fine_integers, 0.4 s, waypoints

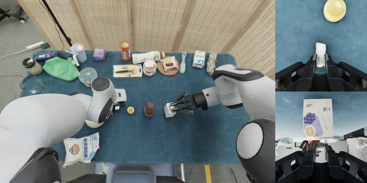R 448 -226 113, -19 89 -41, -98 -19 3, 17. L 460 111 26, 0 1 -100, -98 -20 0, 15. Camera 216 -37 864, 39 1 -92, 3 -100 0
44751,-22562,11324,-16777,14114,11124,1741,46048,11117,2568,-24287,19814,37,1520

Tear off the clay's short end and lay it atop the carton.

45126,-22711,10713,-16921,13915,10870,2,46007,11213,2504,-24327,19897,32,18
